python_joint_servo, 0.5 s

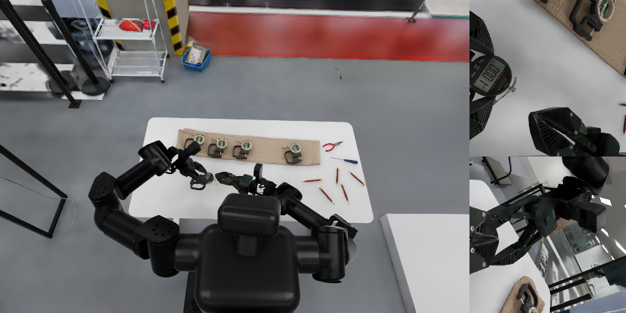R joints -23 -32 56 -96 -52 4 21, 417 119 138, 34 94 -10, 85 -35 -39, 0. L joints -61 59 -76 -95 45 35 -48, 437 174 75, 0 -62 -78, -92 -30 24, 56. Camera -153 37 1304, 50 0 -86, 2 -100 1
right.servo_j([-0.400, -0.550, 0.973, -1.673, -0.909, 0.070, 0.358])
right.gripper.move(0.000)
left.servo_j([-1.066, 1.024, -1.334, -1.659, 0.789, 0.611, -0.839])
left.gripper.move(0.056)

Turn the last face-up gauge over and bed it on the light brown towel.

right.servo_j([-0.269, -0.548, 0.917, -1.692, -1.024, -0.050, 0.362])
right.gripper.move(0.040)
left.servo_j([-1.063, 0.939, -1.240, -1.469, 1.075, 0.751, -0.916])
left.gripper.move(0.014)
